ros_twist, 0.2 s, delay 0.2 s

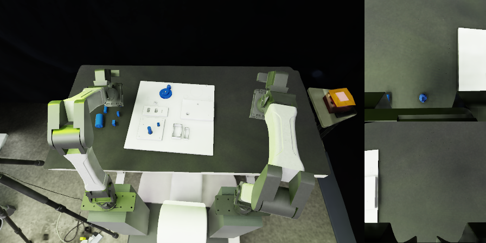R 289 -305 168, 56 -10 -82, -18 -98 0, 29. L 425 283 42, 60 3 -80, 5 -100 0, 28. Camera -172 -42 878, 52 3 -85, 3 -100 -1

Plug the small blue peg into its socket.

right_twist: {linear: {x: -0.001, y: 0.002, z: 0.000}, angular: {x: 0.00, y: 0.00, z: 0.00}}
right_gripper: {position: 0.029}
left_twist: {linear: {x: 0.033, y: 0.013, z: 0.005}, angular: {x: 0.00, y: -0.02, z: 0.00}}
left_gripper: {position: 0.028}
